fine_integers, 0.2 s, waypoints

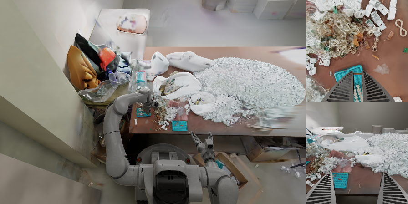R 349 -260 198, 92 0 -39, 0 -100 -1, 119. L 606 138 53, 12 -1 -99, -95 27 -12, 19. Camera -131 50 1296, 57 3 -82, 2 -100 -3
34896,-25981,19829,-26130,87,-17387,11872,60581,13775,5273,-18376,24378,-1259,1917

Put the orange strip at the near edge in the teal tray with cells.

34896,-25981,19829,-26130,87,-17387,11872,61792,13968,4648,-18612,24284,-1315,1708
